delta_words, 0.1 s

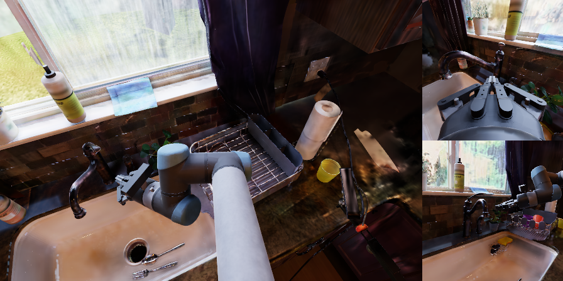R -284 641 363, -80 35 49, 50 -7 86, 3. Camera 861, 0 77 63, 100 0 0

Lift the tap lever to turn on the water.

R left 25 up 39 away 31 tipaway 3 cw 6 tipleft 11 close 3
